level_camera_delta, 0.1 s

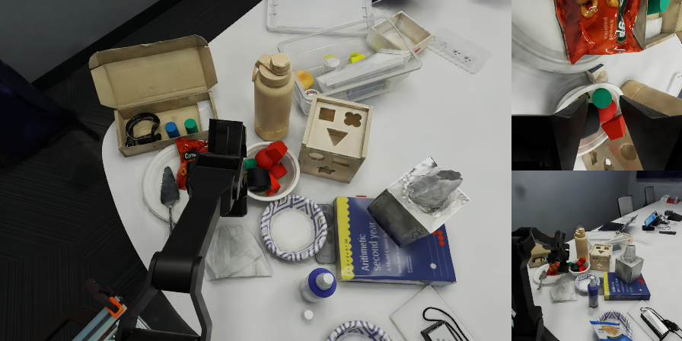R -44 664 325, 9 83 54, -1 -54 84, 38. Camera 761, 0 90 43, 100 0 0

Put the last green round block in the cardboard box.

R500507507491497496501
